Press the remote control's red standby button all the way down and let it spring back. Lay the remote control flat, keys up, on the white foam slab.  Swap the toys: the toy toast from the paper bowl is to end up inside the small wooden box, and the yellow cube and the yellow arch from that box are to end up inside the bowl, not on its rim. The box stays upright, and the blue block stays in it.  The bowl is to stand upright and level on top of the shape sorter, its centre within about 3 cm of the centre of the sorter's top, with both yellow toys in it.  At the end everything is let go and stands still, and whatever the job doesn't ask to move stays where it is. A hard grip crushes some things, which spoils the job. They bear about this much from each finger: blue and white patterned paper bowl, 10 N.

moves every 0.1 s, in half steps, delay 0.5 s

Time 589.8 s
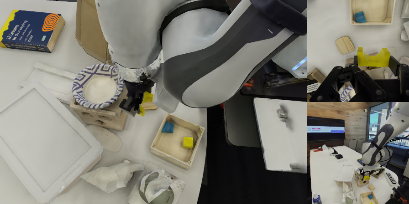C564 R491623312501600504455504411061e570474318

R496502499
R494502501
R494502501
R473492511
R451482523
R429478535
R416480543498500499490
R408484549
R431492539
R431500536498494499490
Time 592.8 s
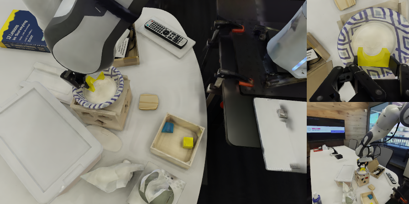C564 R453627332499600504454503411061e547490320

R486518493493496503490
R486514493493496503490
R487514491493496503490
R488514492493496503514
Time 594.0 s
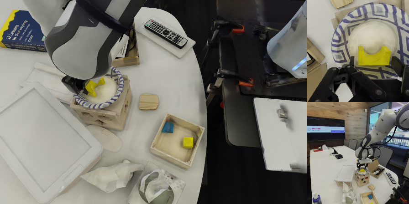C564 R452633332499600501456500410073e544494321

hold
hold
hold
hold
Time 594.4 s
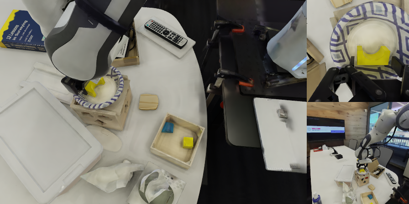C564 R452633331498600501456500410073e544494321

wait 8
R503498502
R502498504
hold
hold
hold
hold
hold
R501474498
R504450498
R530442484498498496500
R560442468498494492500
R566456469497494491500
R581470465498494489500
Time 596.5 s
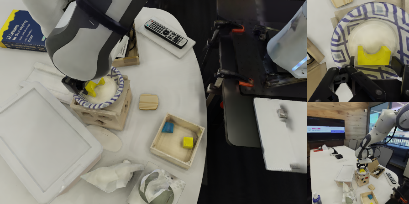C564 R452633332498600501456500410073e545493321

R589482463499492487500
R597486461499490487500
R576488471499494490500
R578488470498494492472
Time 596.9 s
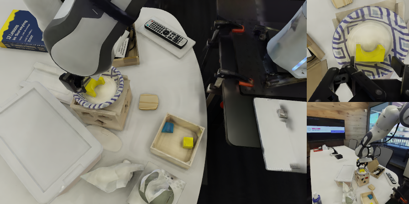C564 R454626329498600501459500409073e548489320

R579490468498492492472
R586494464498490492476
R566492469499492494487
R566500465499492494500
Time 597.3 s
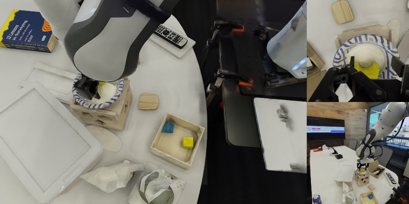C564 R464626324502600500463501407073e553485320

R570506463499492494500
R578512458499490494500
R561508466499492494500
R561512466499492494500
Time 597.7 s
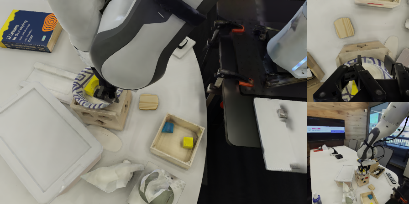C564 R477627318507600500468502405044e558481320

R562518464499490494500
R570526460499488494500
R554518466499492494500
R555524464499492494500
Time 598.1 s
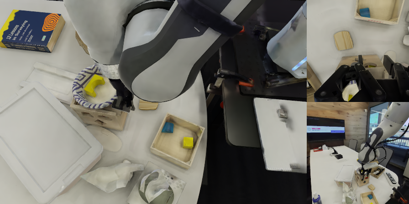C564 R487629313510599500473503404045e561479319

R555530464499492494500
R563542460497490493500
R547536469498492496500
R547542469499492494500
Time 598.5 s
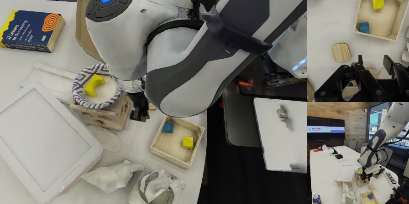C564 R497634309514599502478505403045e562479318

R547546469499490494500
R549548465497488493500
R543544468498490496500
R535540473498492496500
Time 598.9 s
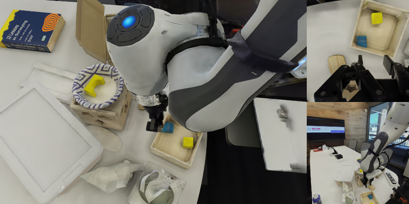C564 R505637305516599502482505402045e563480316

R528534475498492496500
R523528479498492496500
R519524479497494498500
R513520480497496498500
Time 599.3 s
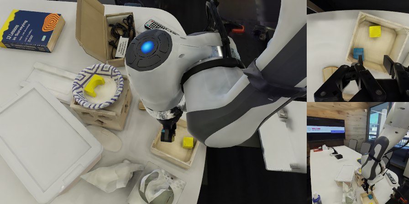C564 R514644300519598503487506401045e563482313

R512518482497496498500
R511516483497496498500
R509516482497496498500
R509518482497496498500
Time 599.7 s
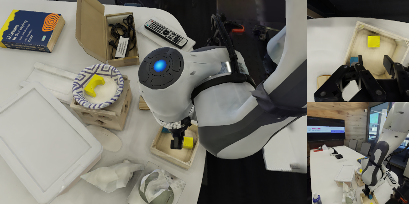C564 R518648298521598504490507401045e562485310

R507514483
R503512485
R499508487
R496506488
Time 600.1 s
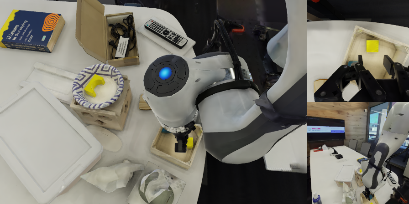C564 R521650297522598505492507401045e562486309

R496506488
R496506488
R495506489
R496504492
